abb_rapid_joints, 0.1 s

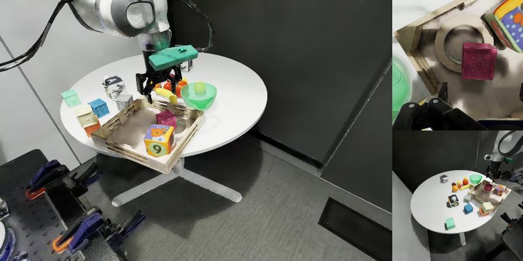R joints -3 20 7 -126 -3 147 -72, 555 44 138, 0 0 -100, -98 19 0, 84. Camera 207 -418 487, 56 51 -66, 66 -75 -2
MoveAbsJ [-3.0,20.4,7.3,-125.9,-3.3,146.9,-72.2], vmax, fine, tool0;
g_MoveTo 84.0;

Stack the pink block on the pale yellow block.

MoveAbsJ [-2.9,21.9,7.1,-125.8,-3.3,148.3,-72.1], vmax, fine, tool0;
g_MoveTo 83.8;
